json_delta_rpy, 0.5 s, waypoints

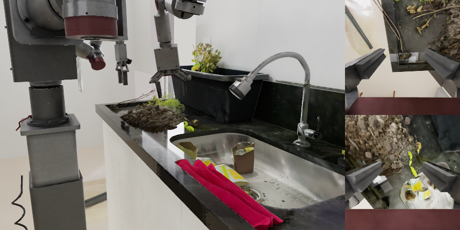R 392 12 124, 23 20 -95, 87 -49 10, 82. L 322 453 120, 3 -3 -100, -3 -100 3, 82. Camera -83 -1011 326, 41 88 -24, 91 -42 0

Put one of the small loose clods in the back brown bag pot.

{"right": {"position": {"x": -24.1, "y": -1.8, "z": -57.1}, "rotation": {"roll": -5.4, "pitch": 9.6, "yaw": 12.7}}, "left": {"position": {"x": -0.1, "y": 0.0, "z": 0.0}, "rotation": {"roll": 0.0, "pitch": -0.1, "yaw": 0.0}}}
